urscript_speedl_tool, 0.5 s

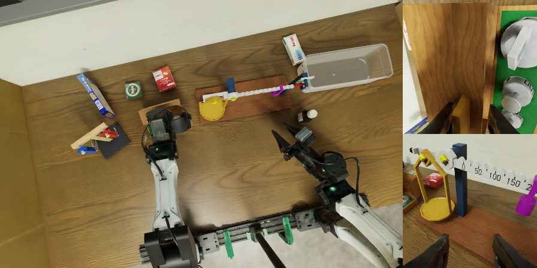R 249 740 79, -62 23 75, 77 0 64, 37. L -147 840 132, -16 82 56, 22 58 -79, 24. Camera 935, -1 100 9, 100 1 0

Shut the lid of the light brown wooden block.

speedl(in_tool([0.000, 0.000, 0.000, 0.00, 0.00, 0.00]), a=5) # right
rq_move(157) # right
speedl(in_tool([0.001, 0.090, -0.003, 0.52, 0.01, 0.00]), a=5) # left
rq_move(208) # left
